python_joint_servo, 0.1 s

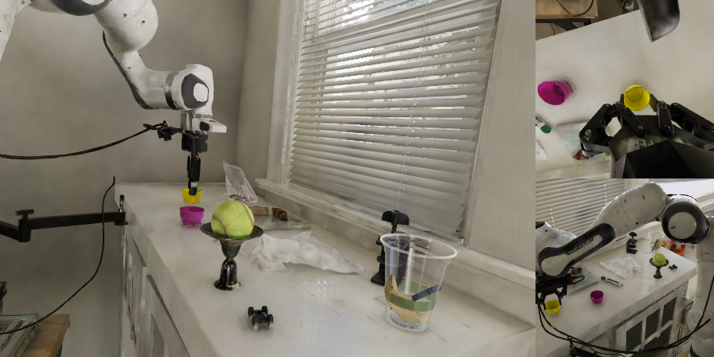R joints 17 15 34 -109 -11 121 57, 409 454 48, 1 -1 -100, 2 100 -1, 58. Camera 317 -591 241, 29 95 -13, 96 -28 9
arm.servo_j([0.293, 0.267, 0.588, -1.895, -0.193, 2.117, 1.001])
arm.gripper.move(0.058)

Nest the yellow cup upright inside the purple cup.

arm.servo_j([0.185, 0.036, 0.586, -2.033, -0.034, 2.072, 0.816])
arm.gripper.move(0.018)
